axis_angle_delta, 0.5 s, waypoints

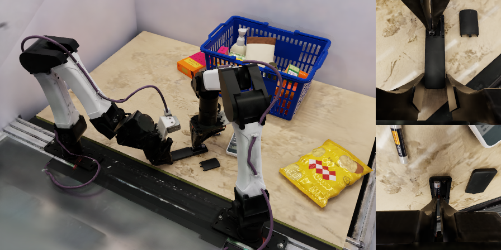R 214 -31 30, -2 -1 -100, -65 -76 2, 6. L 133 28 19, 63 -52 -57, -64 -77 -1, 38. Camera -598 -443 950, 65 35 -68, 48 -88 0

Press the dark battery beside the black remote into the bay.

right position: -0.6 -0.8 -3.0; rotation: -0.87 0.49 0.04 1.2; gripper: 0.5
left position: 0.0 0.0 0.0; gripper: 0.0
